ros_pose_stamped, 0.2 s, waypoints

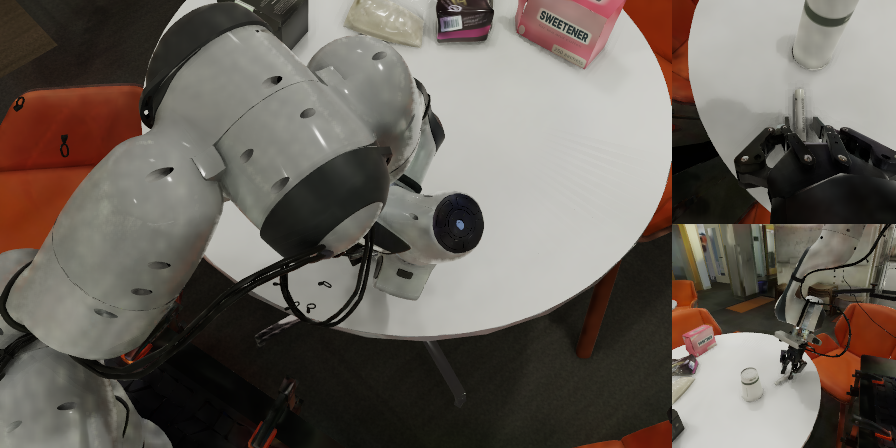R 486 -66 21, 22 45 -87, 90 -44 0, 46. Camera -85 -378 1162, 42 28 -86, 56 -83 0
pose: {position: {x: 0.4860, y: -0.0661, z: 0.0211}, orientation: {x: -0.820, y: -0.510, z: -0.219, w: 0.138}}
gripper: {position: 0.0456}

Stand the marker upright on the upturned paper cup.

pose: {position: {x: 0.4860, y: -0.0664, z: 0.0207}, orientation: {x: -0.819, y: -0.510, z: -0.219, w: 0.142}}
gripper: {position: 0.0063}
